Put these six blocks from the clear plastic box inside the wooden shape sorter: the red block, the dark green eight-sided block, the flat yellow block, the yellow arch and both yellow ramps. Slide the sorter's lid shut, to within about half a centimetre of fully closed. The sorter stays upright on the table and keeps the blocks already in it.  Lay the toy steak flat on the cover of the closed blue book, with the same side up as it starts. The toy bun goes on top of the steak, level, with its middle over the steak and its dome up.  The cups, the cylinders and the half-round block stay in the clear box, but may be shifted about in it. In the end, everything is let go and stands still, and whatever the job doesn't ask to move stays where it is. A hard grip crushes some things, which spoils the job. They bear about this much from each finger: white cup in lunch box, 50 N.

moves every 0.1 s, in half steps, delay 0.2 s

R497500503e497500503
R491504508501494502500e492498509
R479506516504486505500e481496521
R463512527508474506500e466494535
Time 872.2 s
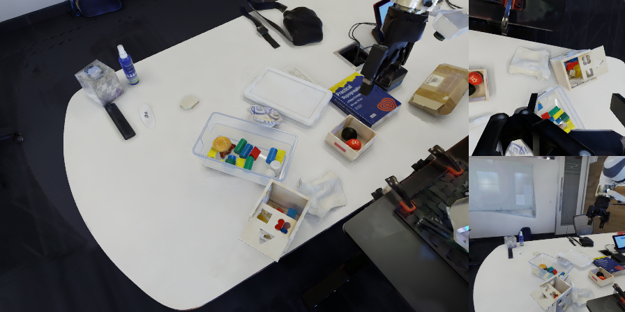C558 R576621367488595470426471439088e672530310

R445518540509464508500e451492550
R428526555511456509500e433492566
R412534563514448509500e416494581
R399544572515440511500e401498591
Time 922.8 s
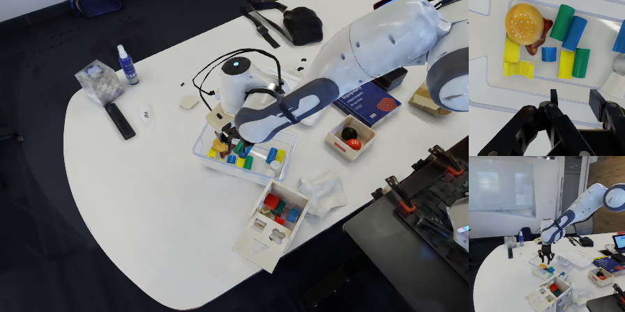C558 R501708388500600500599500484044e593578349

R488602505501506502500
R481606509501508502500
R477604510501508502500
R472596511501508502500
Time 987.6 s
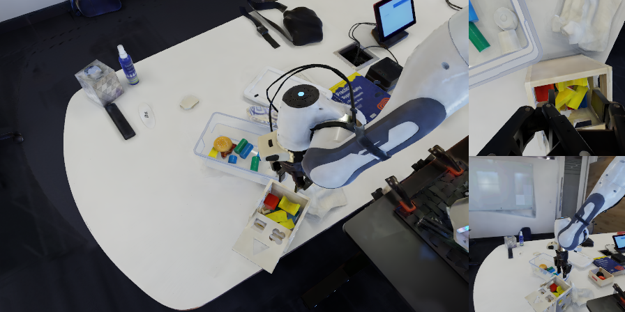C558 R539695349508600496575491435049e612546325

R433536566508552506520
R429538567508552506511
R427538569508552509500
R427538569508552509500
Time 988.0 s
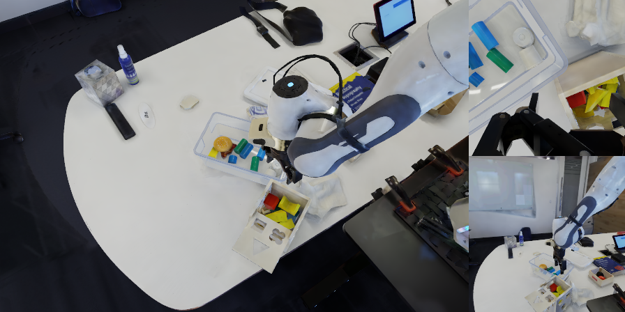C558 R532696360505600500554497416087e607551326

R427538569506552510500
R426536570506552510500
R426536570506552510500
R427538571506552510500
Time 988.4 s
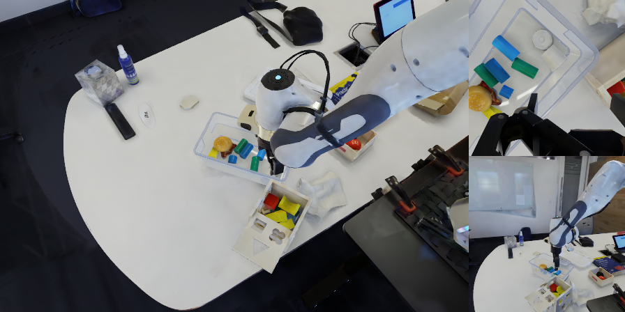C558 R524699371502600503531502405088e601557327

R427538571505552512500
R428538573505550512500
R428538573503550513500
R430538574503552513500
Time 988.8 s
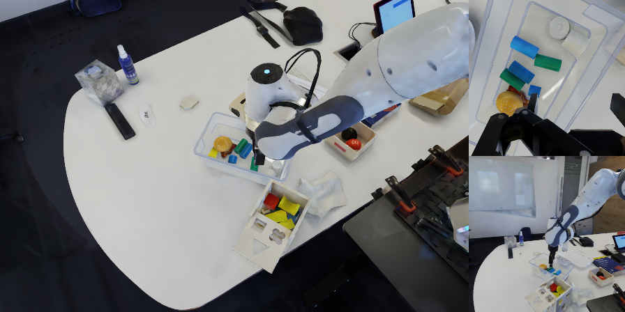C558 R515701381498600507505507400088e596564328

R430540574501552513500
R430540574501550513500
R434540571501546513500
R444536557499536511500
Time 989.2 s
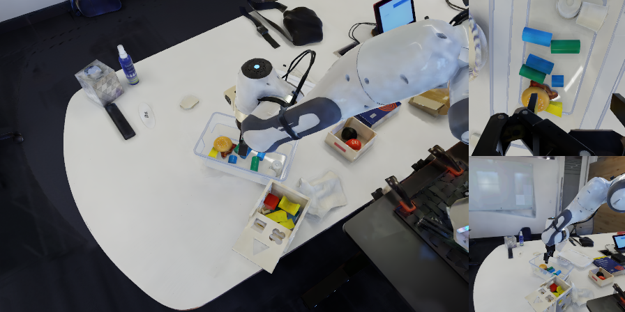C558 R507703391494599511478509403088e591572330

R451534548499532511500
R456532541498528510500
R462528536499524508500
R467528532498520507500
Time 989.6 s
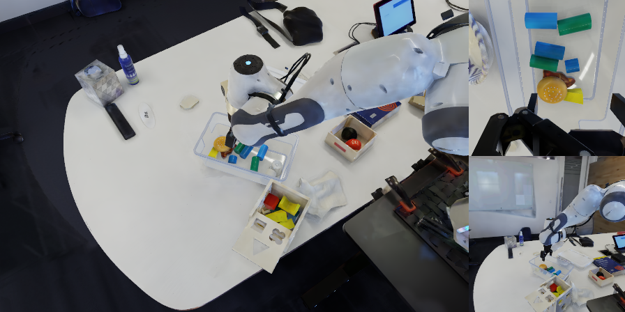C558 R500705399492599513460509409088e588580332

R470526526498516507500
R476524521497512505500
R479524518497512505500
R480524520497512505500
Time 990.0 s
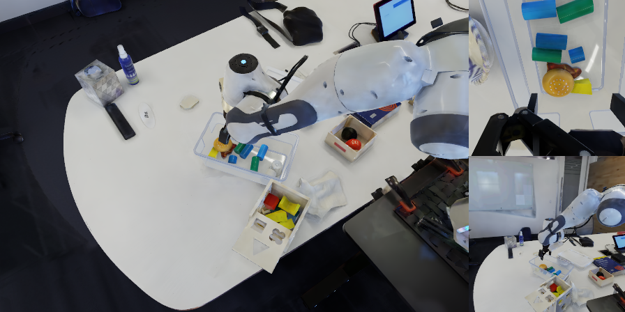C558 R497706403491598515451508413088e586584334

R480524520498512507500
R480524523498512507500
R483522517498508504500
R486522515498506504500
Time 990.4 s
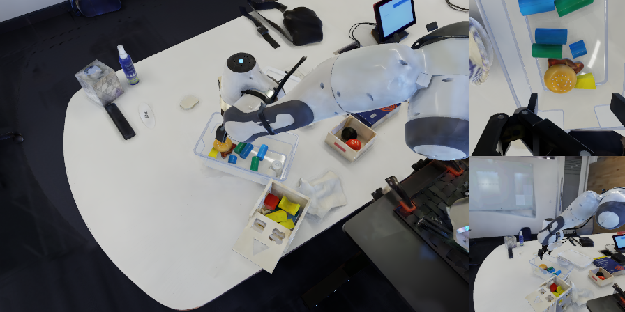C558 R495706405490598515447508416088e586587335

R489520509
R491520508
R492520507
R492518507
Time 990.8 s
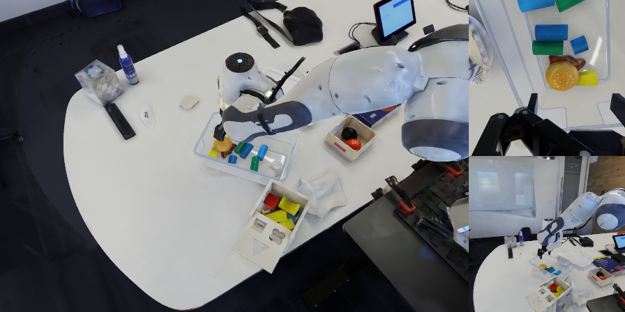C558 R494707406490598516445508417088e585588335

R495518507
R497512505
R497506503
hold
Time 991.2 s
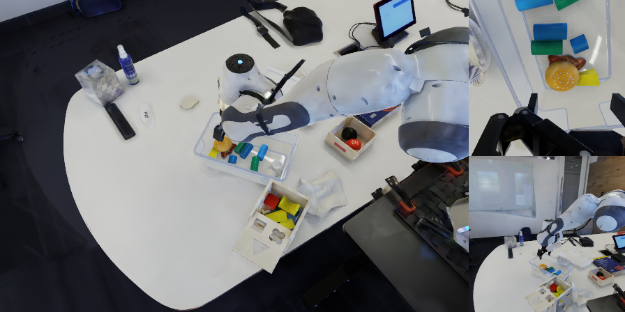C558 R493709407489598515443506418088e585590336

R497496497
R499496498
hold
hold
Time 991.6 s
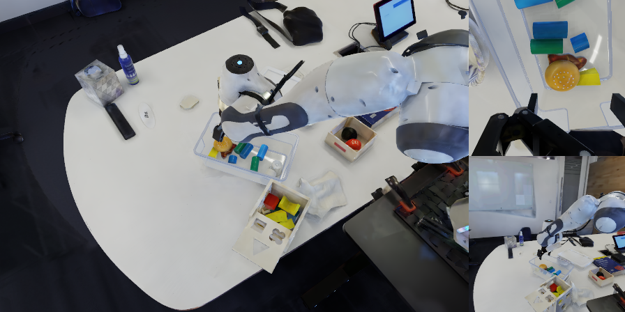C558 R493709407489598515444506418088e585591336

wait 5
R503522497
R502546499503500503500
R502576499504500505500
R498596501507498508500
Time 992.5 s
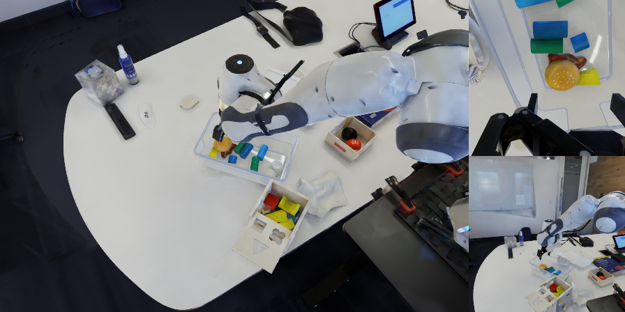C558 R493709407488598515444506417088e585591336

R495598504508498506500
R490598506509498508500
R485588507508498509500
R481580509508498509500
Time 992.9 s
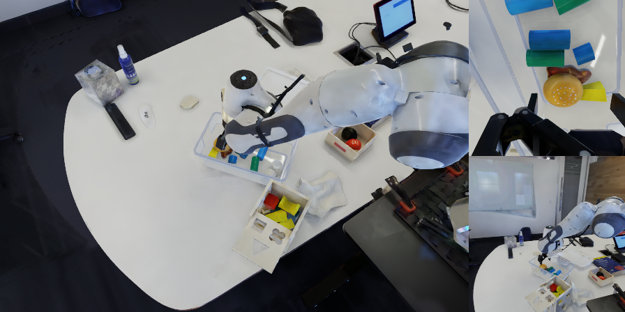C558 R495722406488598516444506417088e584598337

R481560509506498510500
R479550510505500509500
R480542507505500509500
R481534506504500507500
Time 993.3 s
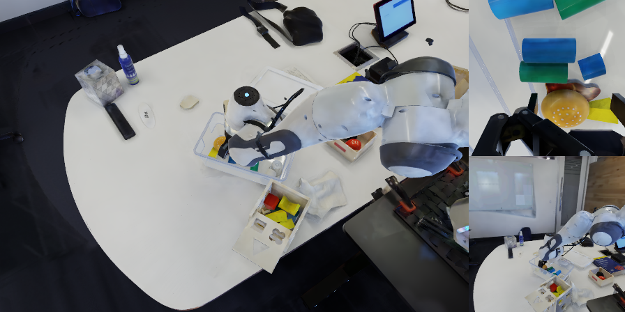C558 R495732406486597518445507417088e583605337

R481532506505500506500
R483528504504500505500
R483524504504500505500
R484522506502500506500
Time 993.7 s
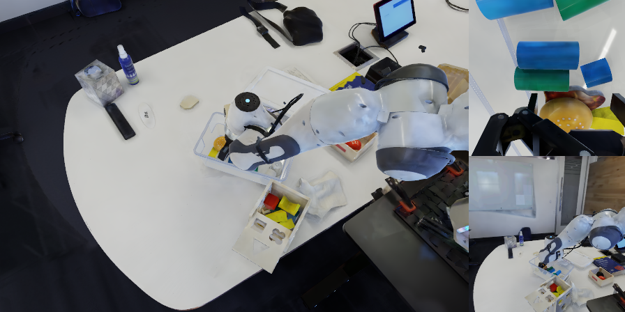C558 R495738406485597519445507417088e583610338

R487522506502502506500
R487518506502502506500
R485514505502502506500
R487510503502502506500
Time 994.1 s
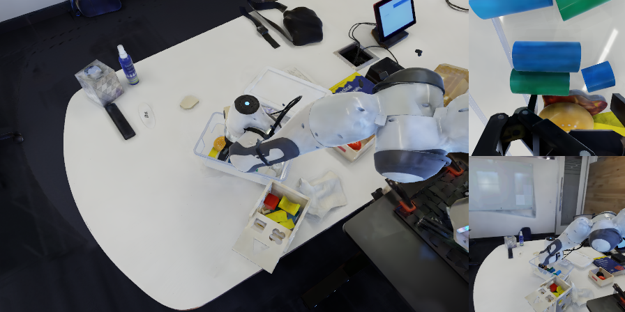C558 R494740407484597519445507417088e583613339

R486506502502502506500
R486506502501502507500
R484506500499502508500
R486506496496502511500
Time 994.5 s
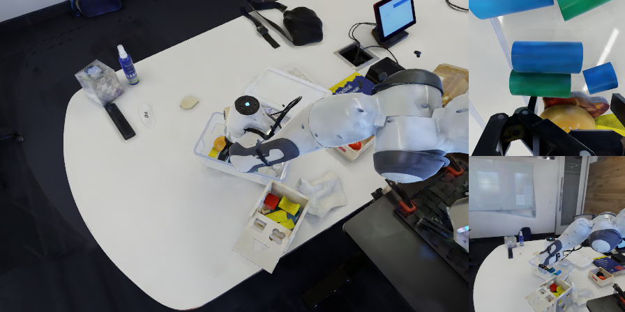C558 R494741407484597519445507417088e583614339

R490506495492500512500
R493504495494498508500
R496500498497498505500
R496496498
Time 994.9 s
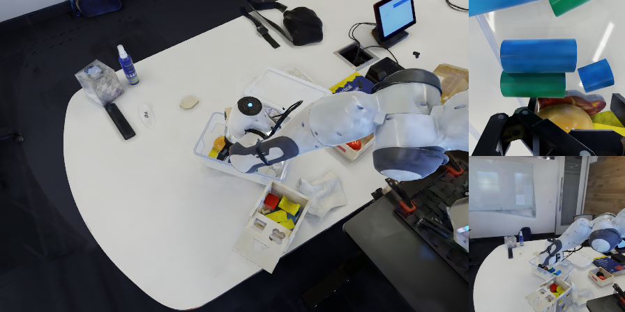C558 R492742406479596517444503417088e583614341

R496494495
R498496494
R499496496
R500496497
